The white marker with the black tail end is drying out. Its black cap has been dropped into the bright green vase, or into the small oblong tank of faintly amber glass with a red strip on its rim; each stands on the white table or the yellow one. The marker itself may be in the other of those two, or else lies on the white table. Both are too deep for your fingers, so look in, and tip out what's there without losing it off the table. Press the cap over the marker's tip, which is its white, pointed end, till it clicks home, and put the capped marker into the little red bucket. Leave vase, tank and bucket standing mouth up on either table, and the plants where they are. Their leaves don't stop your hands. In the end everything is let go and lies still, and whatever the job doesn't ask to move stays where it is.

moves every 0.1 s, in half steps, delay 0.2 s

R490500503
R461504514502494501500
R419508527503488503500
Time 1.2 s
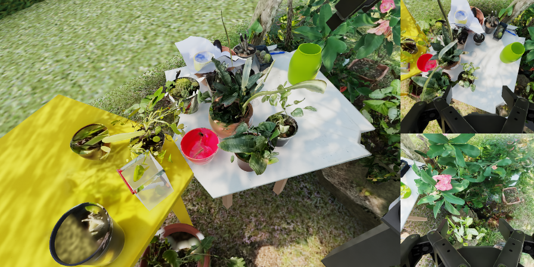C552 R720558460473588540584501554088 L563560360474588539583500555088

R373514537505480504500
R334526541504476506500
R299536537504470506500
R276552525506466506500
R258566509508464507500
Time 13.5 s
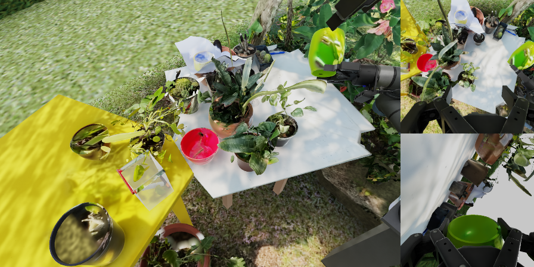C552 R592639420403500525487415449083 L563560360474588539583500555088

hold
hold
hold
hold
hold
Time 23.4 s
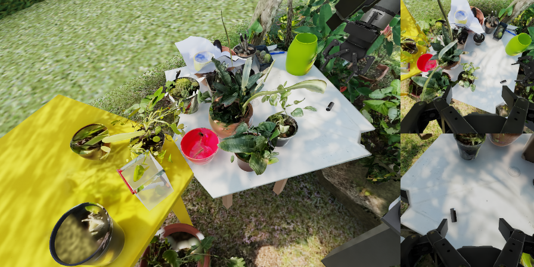C552 R601639407458586470432492573088 L563560360474588539583500555088

R515498474496486494500
R505498487499494497500
R501498496
hold
hold
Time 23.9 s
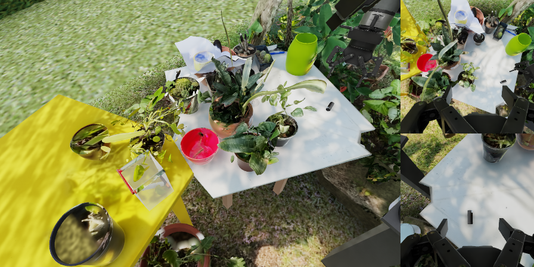C552 R605640400469587461422500563088 L563560360474588539583500555088

hold
R495528496
R489590488
R489646482
R496638482
R501574490
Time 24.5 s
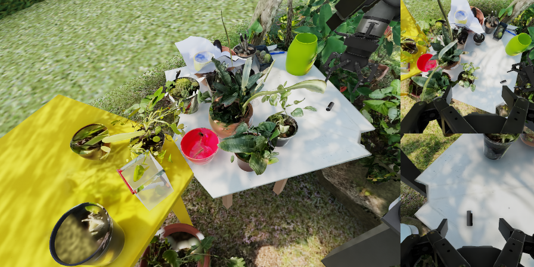C552 R604649399468587461422499562088 L563560360474588539583500555088

R501522496
hold
hold
hold
R500502500500500500460
R500502500500500500460
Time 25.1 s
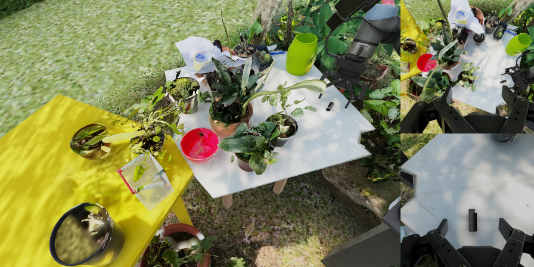C552 R604662397469587461422500562088 L563560360474588539583500555088

R500502500500500500460
R500502500500500500460
R500502500500500500460
R500500500500500500460
R502500501500500500470
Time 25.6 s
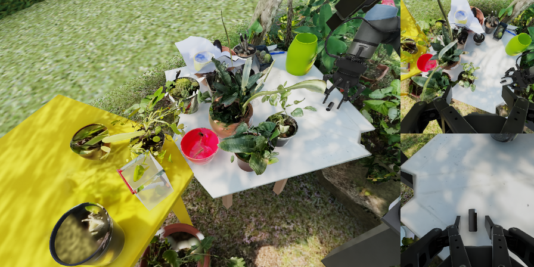C552 R604662397469587461422500562038 L563560360474588539583500555088

R502500501500500500485
R500500500500500500486
R500500500500500500486
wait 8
R508458509500504500490
R515418518500508500490
R534396543500520500490
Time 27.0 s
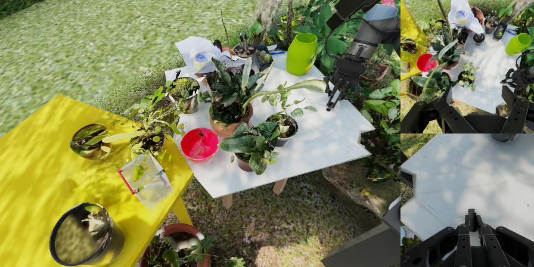C552 R604661397469587461422500563015 L563560360474588539583500555088

R548408558500528500490
R558414571500532500490
R558414571500532500490
R558414571500532500490
R558414571500534500490
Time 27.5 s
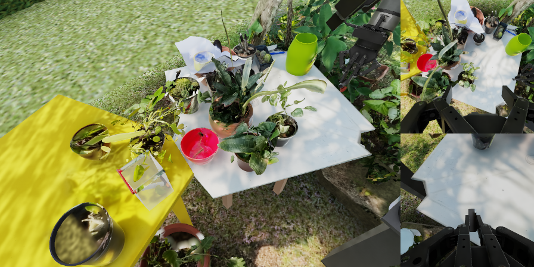C552 R613641408462587467434500575015 L563560360474588539583500555088

R557414570500532500490
R558414571500534500490
R536446544500520500490
R515478518499510502490
hold
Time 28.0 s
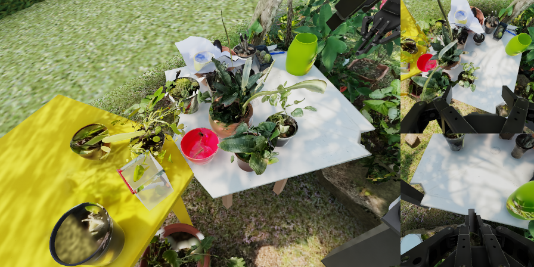C552 R626622424456587478456500590015 L563560360474588539583500555088

hold
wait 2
L492502497500498500500
L470508494498492499500
L439516488494482500500
L405528480490472499500
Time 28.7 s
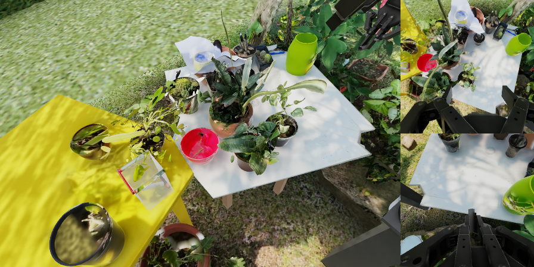C552 R627621425454586479458500591015 L562560359474588539583500556088

L378534473487462500500
L352544469487454502500
L334554465487446506500
L323566461487442508500
L317574459490436511500
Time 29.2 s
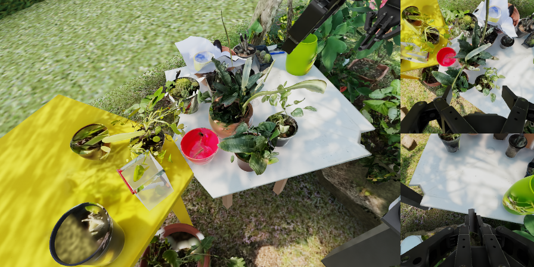C552 R627621425454586479458500591015 L536568354465591523564506576088

L316582457490434516500
L321590456493430521500
L331598455494430525500
L347602459496430530500
L366604461497432533500
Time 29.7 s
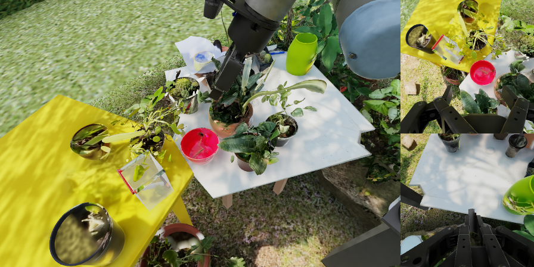C552 R627621425454586479458500591015 L495587344450586493516518597088

L384602461500436536500
L405600463502442537500
L425594466502448537500
L443586470504454533500
L460574474504460531500
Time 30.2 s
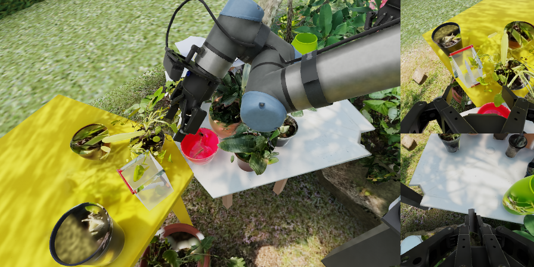C552 R627621425454586479458500591015 L467610334440571463461515591088

L474562478504468527500
L484546484501478522500
L491528490502488513500
L497512497500494506500
L500506500
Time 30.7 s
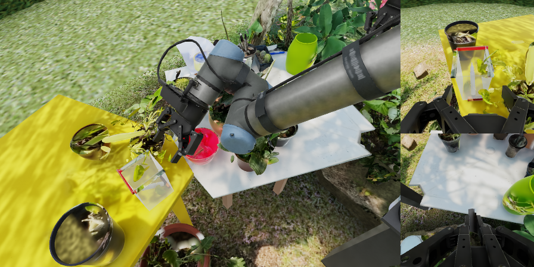C552 R627621425454586479458500591015 L459625329438558448437502577088

hold
hold
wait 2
L478518484
L441554448503500503500
L426568431
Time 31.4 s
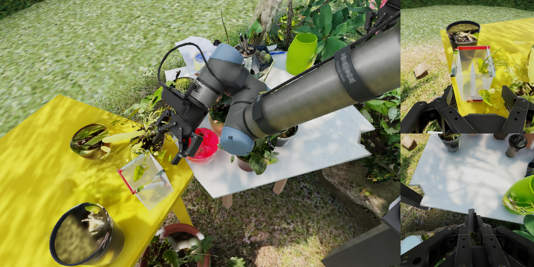C552 R627621425454586479458500591015 L459626329438557447435501576088

L455546451
L486512485
hold
hold
hold
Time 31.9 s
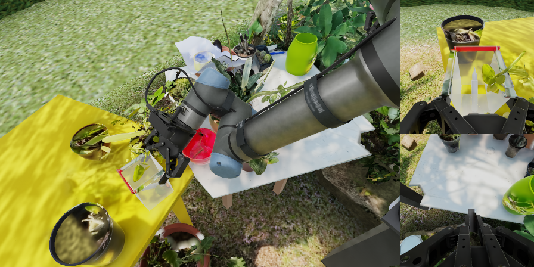C552 R627621425454586479458500591015 L449635320437557447435499576088

L500500500500500500472
L500500500500500500472
L500500500500500500473
L500500500500500500482
L500500500500500500482
L500500500500500500482
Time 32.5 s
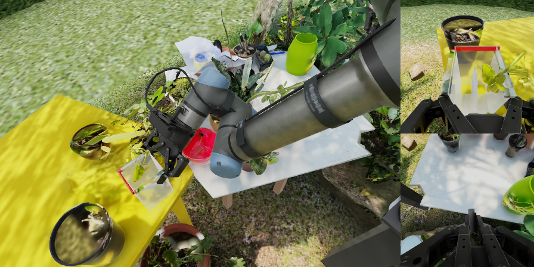C552 R627621425454586479458500591015 L449635320437557447435499576078

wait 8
L502464501
L502428501
L521404513506504502490
L537410527509508503490
L565420545515514505490
L579424554519518506490
L589426560521520507490
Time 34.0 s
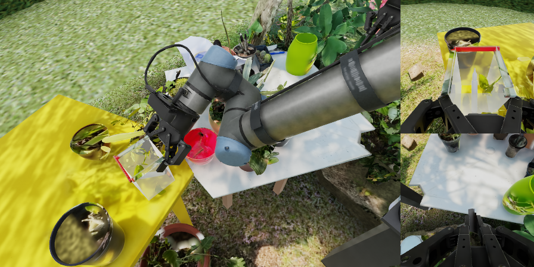C552 R627621425454586479458500591015 L454620323435559452438495578078

L589424560521520507490
L587426561521520507490
L589426562521520507490
L589428562521520507490
L591426561521518507490
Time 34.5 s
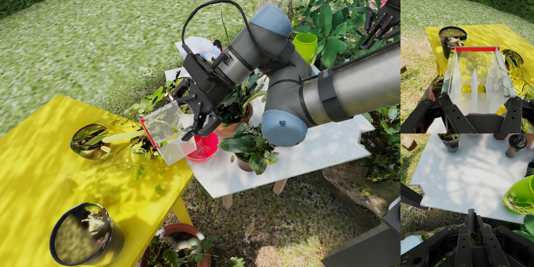C552 R627621425454586479458500591015 L474603336426561472451479585078

L589428560521520507490
L589426560521520507490
L589428560521520507490
L591426561521520505490
L591428561521520505490
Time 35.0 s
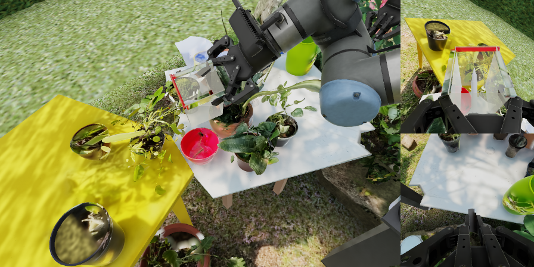C552 R627621425454586479458500591015 L494586350420560495467463587078

L589428560521520507490
L589428560521518507490
L591428561521520507490
L591428561521520505490
L591428561519520506490
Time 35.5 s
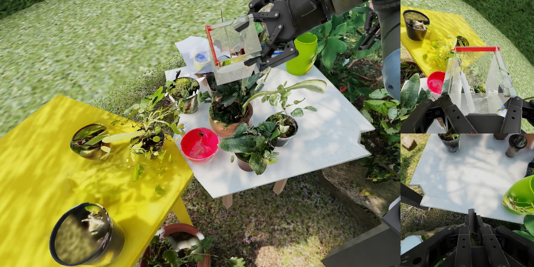C552 R627621425454586479458500591015 L515569364418555517482447583078

L589428560519520506490
L591424563521520507490
L557452538516512503490
L524478517506506502490
hold
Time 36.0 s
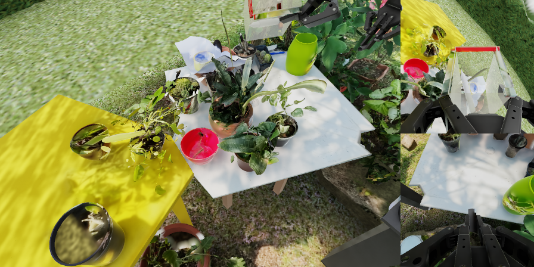C552 R627621425454586479458500591015 L535553378420546538498434575078

hold
hold
hold
L499502504503498499490
L497508509504498499490
L491520520509498499490
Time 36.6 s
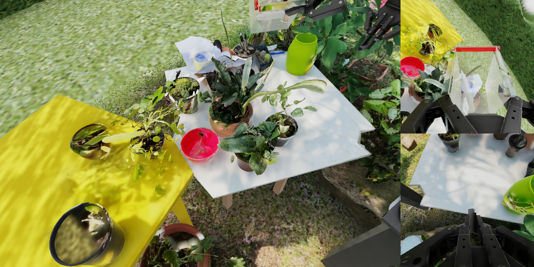C552 R627621425454586479458500591015 L536552379420546540499433575078

L487534532511498498490
L485552544517498493490
L487562551520498492490
L490574556524498491490
L494584561527496490490
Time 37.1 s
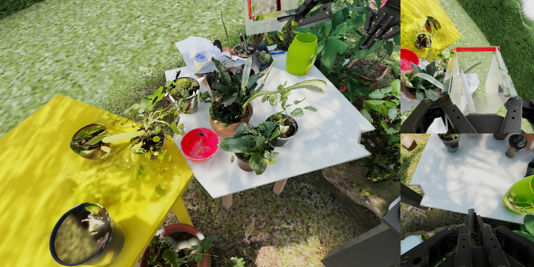C552 R627621425454586479458500591015 L534559385421544542496427568078

L502594564527496488490
L510600563530496487490
L520606560532496488490
L529612556535496484490
L539614553533498484490
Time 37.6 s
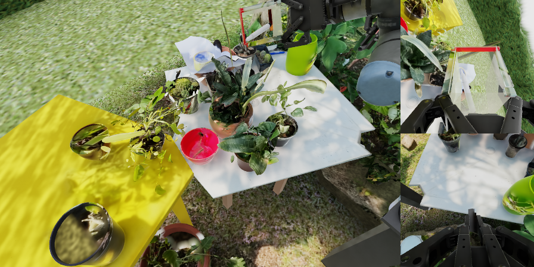C552 R627621425454586479458500591015 L534579399423541549487414550078

L550612546534498482490
L560610540534498482490
L568608529534498480490
L574602519534498480490
L578594512532498479490
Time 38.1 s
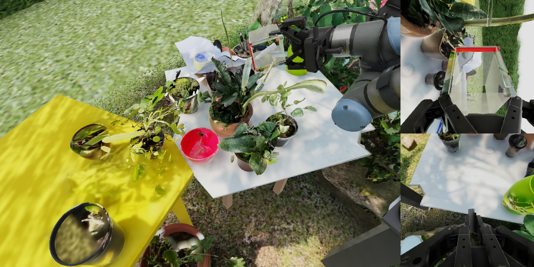C552 R627621425454586479458500591015 L544604410427536558474407525078

L581584504530498479490
L579576497529500478490
L577566490528500480490
L574558487525500481490
L568548485523500482490
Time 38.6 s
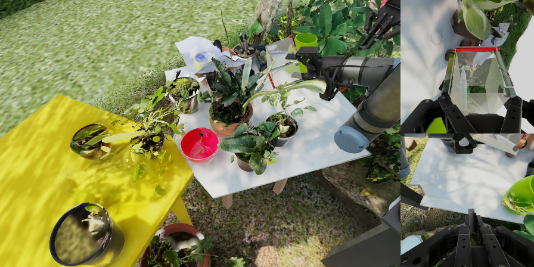C552 R627621425454586479458500591015 L562624411432532566458409500078

L561538483520500484490
L552530484517502487490
L543524485514502490490
L531516489509500492490
L521510494506500496490
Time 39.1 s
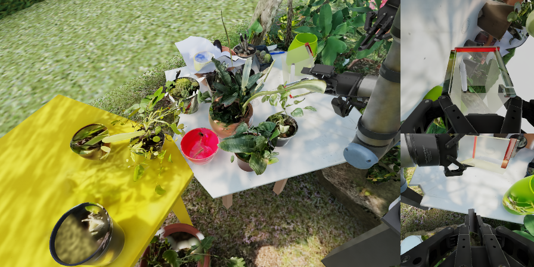C552 R627621425454586479458500591015 L576633408436528571447416486078

L510504497
L503502497
hold
hold
hold
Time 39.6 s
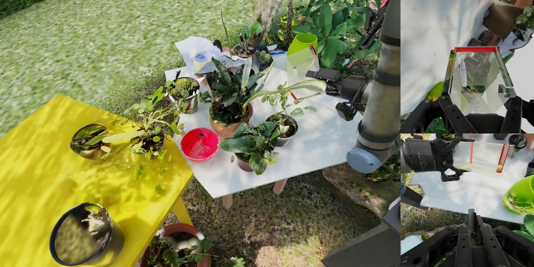C552 R627621425454586479458500591015 L579635407437527572445418483078

hold
L500500500501500496490
L500502500510496489490
L500504500520494477490
L500504500530490468490
L499506502534490463490
L502506501534488461490
L500506500531490464490
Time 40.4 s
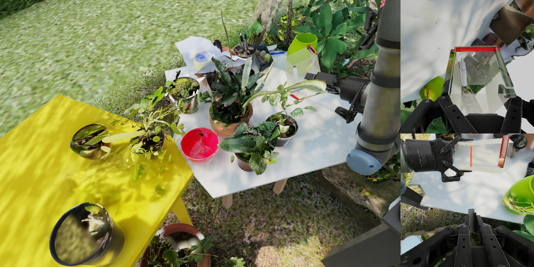C552 R627621425454586479458500591015 L579635407438527573435431470078

L500504500527492471490
L500504500517496480490
L502504501508498490490
hold
hold
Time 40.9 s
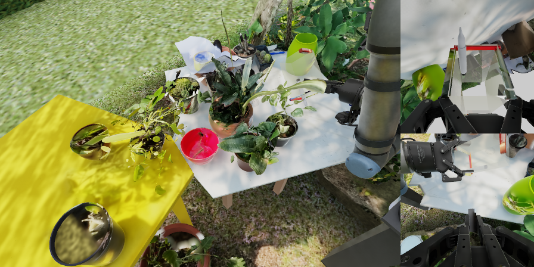C552 R627621425454586479458500591015 L579636407439526575424455453078

hold
hold
hold
hold
L496486501489506509490
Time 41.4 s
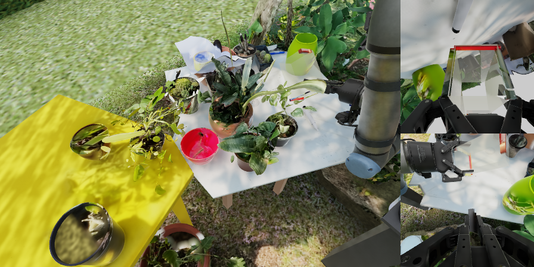C552 R627621425454586479458500591015 L579636407439526575423456453078

L491474501475512519490
L487466502466518524490
L487470502464518524490
L485472501465518522490
L485474499464518524490
L481480500467518523490
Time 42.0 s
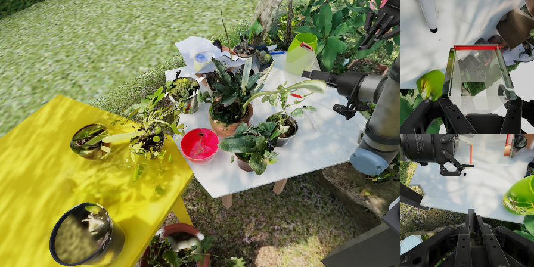C552 R627621425454586479458500591015 L577631407443534575427437473078

L479484499467518523490
L478486501467518523490
L478484503466518524490
L478484503466518524490
L476484502464516524490
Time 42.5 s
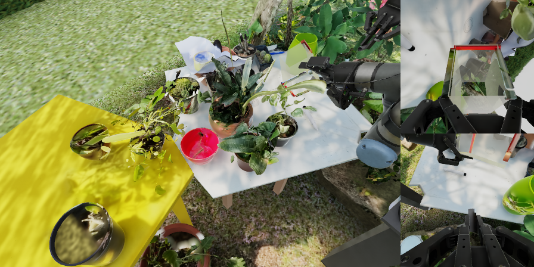C552 R627621425454586479458500591015 L573627407447544572438422502078

L475484500464516524490
L476484502464518524490
L476486502467518523490
L476484502467518523490
L477486500467518523490
